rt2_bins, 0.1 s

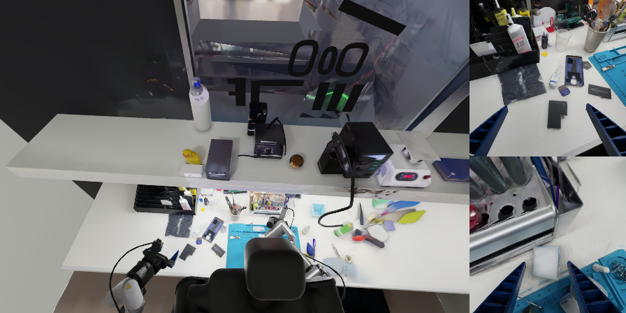R 451 -226 29, 53 -26 -81, -44 -90 0, 57. L 239 407 229, 74 -32 -59, -38 -93 2, 101. Camera -42 78 1303, 64 -1 -77, -1 -100 1

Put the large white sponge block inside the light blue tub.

0 129 128 127 128 128 128 109 128 128 128 128 128 128 0
